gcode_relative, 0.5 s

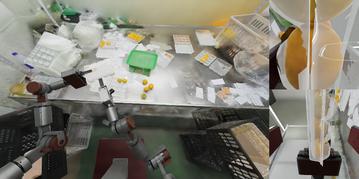R 635 29 266, 93 36 2, 2 1 -100, 84. L 729 127 254, 39 -92 -1, 1 0 100, 53. Camera 333 -175 764, 46 -1 -89, -2 -100 0

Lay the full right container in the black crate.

T1 G91 G1 X-8.1 Y-3.1 Z-1.0 A0.7 B-0.2 C0.1 S83.3
T2 G91 G1 X-2.3 Y8.9 Z-5.3 A0.9 B0.5 C-0.6 S12.5
